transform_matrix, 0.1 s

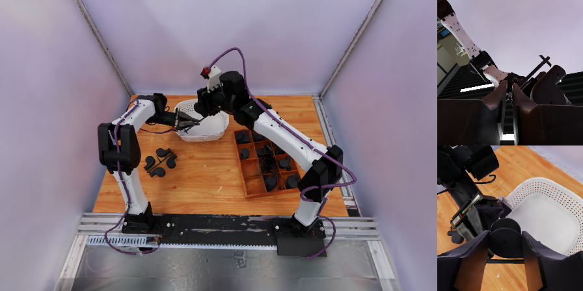R 386 86 313, 56 76 -34, 76 -63 -15, 40. L 355 109 244, -7 -98 -21, 90 -15 41, 4. Camera -110 -2 853, 51 3 -86, 2 -100 -2
right matrix: 0.326 0.763 0.559 0.386 0.179 -0.630 0.756 0.086 0.928 -0.146 -0.342 0.313; gripper: 0.040
left matrix: 0.431 0.899 -0.071 0.355 0.156 -0.152 -0.976 0.109 -0.889 0.410 -0.206 0.244; gripper: 0.004

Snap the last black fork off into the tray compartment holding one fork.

right matrix: 0.320 0.766 0.558 0.418 0.179 -0.627 0.758 0.092 0.930 -0.143 -0.338 0.343; gripper: 0.000
left matrix: 0.431 0.899 -0.070 0.355 0.157 -0.151 -0.976 0.109 -0.888 0.410 -0.206 0.244; gripper: 0.000
